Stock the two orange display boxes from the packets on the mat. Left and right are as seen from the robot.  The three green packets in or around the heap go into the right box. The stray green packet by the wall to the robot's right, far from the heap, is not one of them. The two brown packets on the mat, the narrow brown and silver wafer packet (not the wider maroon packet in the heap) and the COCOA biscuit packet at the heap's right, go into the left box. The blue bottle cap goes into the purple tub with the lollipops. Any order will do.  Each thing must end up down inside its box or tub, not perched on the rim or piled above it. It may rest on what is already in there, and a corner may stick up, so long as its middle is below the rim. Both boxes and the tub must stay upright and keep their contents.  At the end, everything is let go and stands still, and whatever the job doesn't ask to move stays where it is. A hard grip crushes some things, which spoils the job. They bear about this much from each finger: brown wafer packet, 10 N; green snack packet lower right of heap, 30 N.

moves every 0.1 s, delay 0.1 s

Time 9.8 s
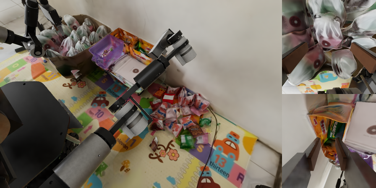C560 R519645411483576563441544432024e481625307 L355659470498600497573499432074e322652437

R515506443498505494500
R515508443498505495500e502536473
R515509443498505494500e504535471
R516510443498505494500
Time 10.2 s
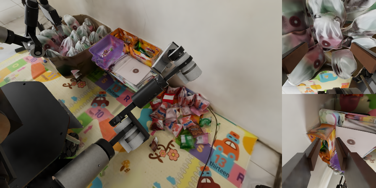C560 R525647386495578562440547435024e479640298 L355659470498600497573499432074e322652437

R515513444499505494500
R515516444499505494500
R514519444498505494500
R514521445498505494500
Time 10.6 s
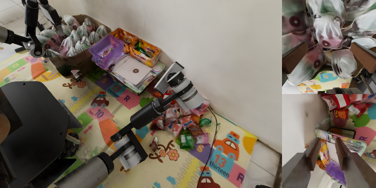C560 R532652361507580560440551439024e479654284 L355659470498600497573499432074e322652437

R513525446499505494500
R513527447499505494500
R513530448499505495506
R513532449499505495506
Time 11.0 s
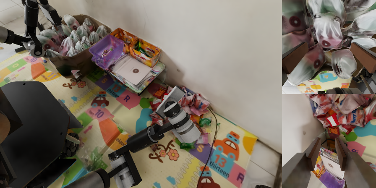C560 R538663338519579558440556443026e475666267 L355659470498600497573499432074e322652437

R512534450498505494505
R511535451499505494500
R510535451499505495500
R510535450499505495500
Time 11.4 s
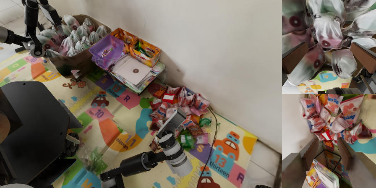C560 R544677316531577555442561447032e466676247 L355659470498600497573499432074e322652437

R511535450499505494505
R510536450499505495505
R510538453500505495500
R511541455500505494500
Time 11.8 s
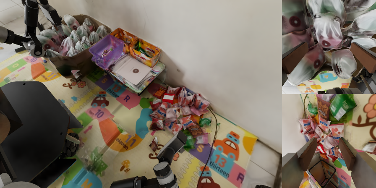C560 R550692295543574552444567451037e452681229 L355659470498600497573499432074e322652437

R511546468499505494500
R511548481500506493500
R507538493501504495500
R503529501500502497500
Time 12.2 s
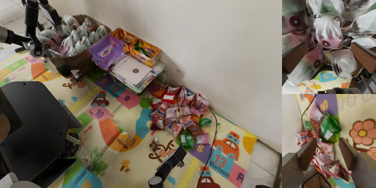C560 R556710283555568549448573456037e439682220 L355659470498600497573499432074e322652437

R502514502
R499503501
hold
hold
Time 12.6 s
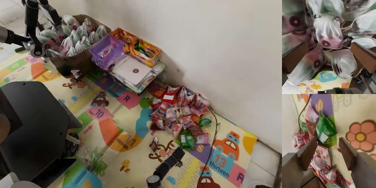C560 R557716284557567548449574457037e435682220 L355659470498600497573499432074e322652437

R503508502503500497500
R506516505505500494500
R505522506506500493500
R505523507507500493500
R503520505506500495500
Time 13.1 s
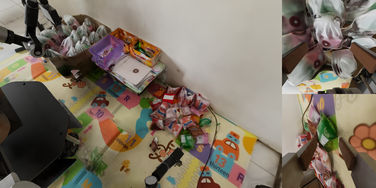C560 R560722286563556553457583464037e433682218 L355659470498600497573499432074e322652437

R503515503504500495500
R507509506
R510503510
R513499511
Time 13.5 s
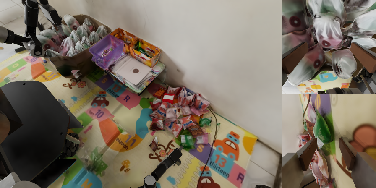C560 R562728289566550556462587468037e434682216 L355659470498600497573499432074e322652437

R514499511
R513499511
R512499510
R506500505500500500494
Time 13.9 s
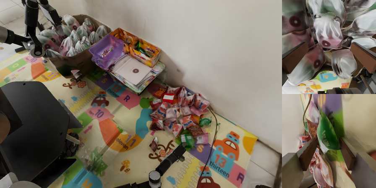C560 R568728293566550556462587468037e439683220 L355659470498600497573499432074e322652437

R501501501500500500494
R498503499500500500488
R497504498500500500488
R497504497500500500488
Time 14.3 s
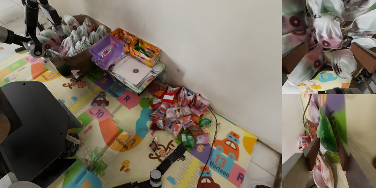C560 R568728294566550556462587468025e440683221 L355659470498600497573499432074e322652437

R498503497500500500488
R498503499500500501490
R498502499500500500492
R498493498499500501494
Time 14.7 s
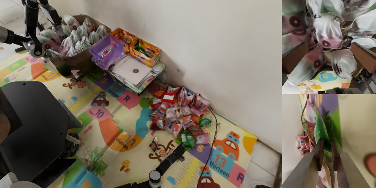C560 R567729293566550556461587468009e440683220 L355659470498600497573499432074e322652437

R497485498498500502495
R500473499494500507500
R501466500489500514500
R506460500487501514500
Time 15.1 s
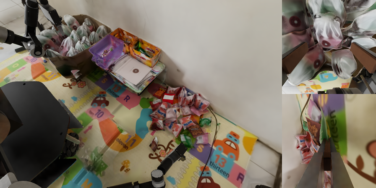C560 R566722293560561552453579461000e442682225 L355659470498600497573499432074e322652437

R507458502487501515500
R507463503489500512500
R507469503492500509500
R504484501496501505500
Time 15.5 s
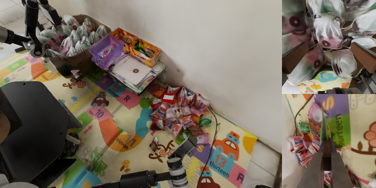C560 R567707293544581538438558448000e460680237 L355659470498600497573499432074e322652437

R504495501
hold
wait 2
R499486500501497502500
R499472500502495504500
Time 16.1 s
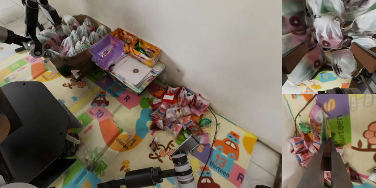C560 R567703293541584537436555446000e467678240 L355659470498600497573499432074e322652437

R498456506503493506500
R494445513504491508500
R489448525504492506500
R482454536504493505500
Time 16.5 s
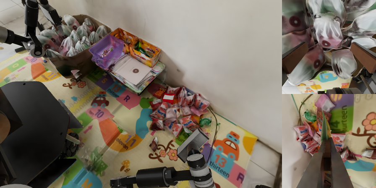C560 R564684298527586544437550441000e480672245 L355659470498600497573499432074e322652437

R476462544503493505500
R473468548503494504500
R472471549503495504500
R472472550503495504500
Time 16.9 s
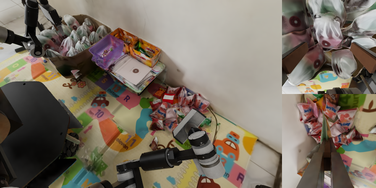C560 R553669317515585550439548437000e486665259 L355659470498600497573499432074e322652437

R471471550503495504500
R471471549503495504500
R471473550504495504500
R471474551504495504500
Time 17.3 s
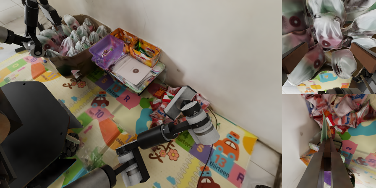C560 R540656339506583555440547435000e485657275 L355659470498600497573499432074e322652437

R472476552504494504500
R472478553504494504500
R472480554504494504500
R473482555505494504500
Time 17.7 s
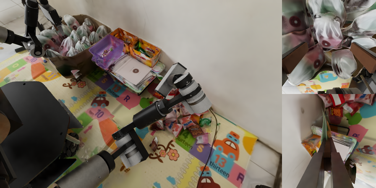C560 R527647362496580560443547433000e481648289 L355659470498600497573499432074e322652437

R473485556505494505500
R473486557505494505500
R475489557505494505500
R476491557505493505500
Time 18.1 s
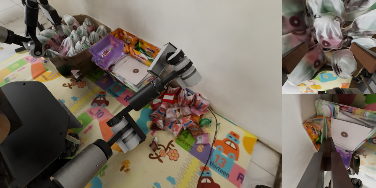C560 R516640387485574565445549432000e476639300 L355659470498600497573499432074e322652437

R476492558506493505500
R476493558506494505500
R475494557506494505500e505475512
R476493557506494504500e510471511
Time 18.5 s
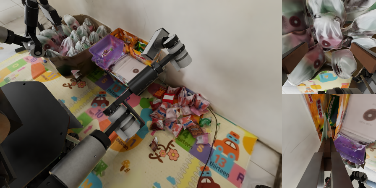C560 R505637413473566570448551431000e474629308 L355659470498600497573499432074e322652437

R484512541502495502500
R489528527499496502500
R495533513497498501500
R499534502496499500500
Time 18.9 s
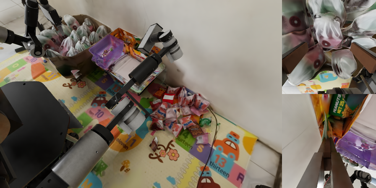C560 R499645430466564569451551429000e478620311 L355659470498600497573499432074e322652437

R500531500
R500525500
R501512501500500500524
R502500503500500500524
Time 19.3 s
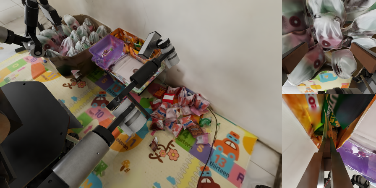C560 R499656430466565567451549428008e479621310 L355659470498600497573499432074e322652437

R503497504500500500509
R502498503
hold
hold
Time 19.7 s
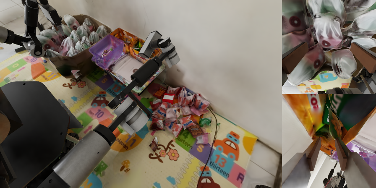C560 R500656431466566567451548428025e481619310 L355659470498600497573499432074e322652437

hold
hold
R504488493
R507477486
R505469477501501499500
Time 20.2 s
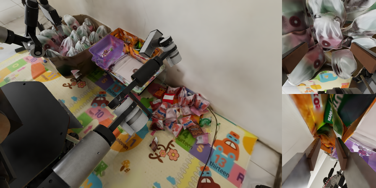C560 R501652429465565567451548428025e480620310 L355659470498600497573499432074e322652437

R503462469501501498500
R497480455497500495500
R492497443494499493500
R490504440493499493500
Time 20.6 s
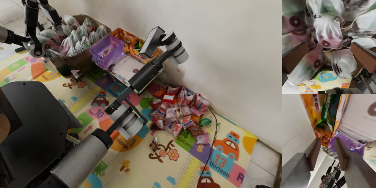C560 R501641411469569565454549426025e476629307 L355659470498600497573499432074e322652437

R490505440493500493500e499531480
R491505440493500493500e504528478
R492505439492499493500
R491504440492499493500
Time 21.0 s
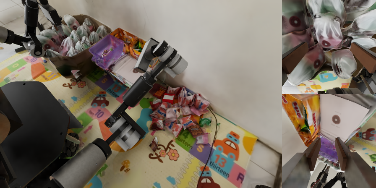C560 R496642384476579556460545420025e474643299 L355659470498600497573499432074e322652437

R491504440493499493500
R492505440493499494500
R494505440492499494500
R501508440493499493500
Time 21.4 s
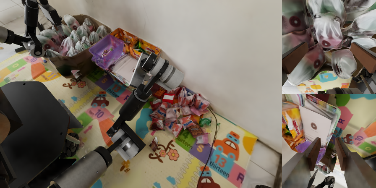C560 R492644356483588545466538414025e476650291 L355659470498600497573499432074e322652437

R504506468497500495500e512509481 Le500500500
R502502495e510502490 Le500500500
Re510500493 Le500500500
Re510500493 Le500500500
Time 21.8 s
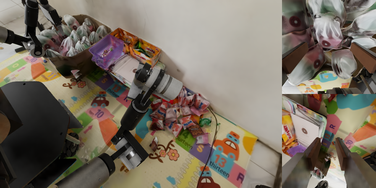C560 R493646345488590541469536412025e481654284 L355659470498600497573499432074e322652437

Re510500493 Le500500500
R504505472497499497500
R519514451496498494500
R533520452497498493500
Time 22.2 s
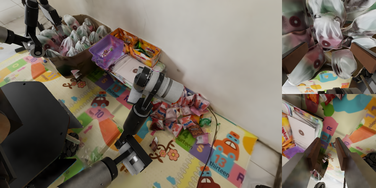C560 R495648337490592539471535411025e485655278 L355659470498600497573499432074e322652437

R543524463498499493506
R550526474500499494506
R552526482502498496500
R555526489503499497500
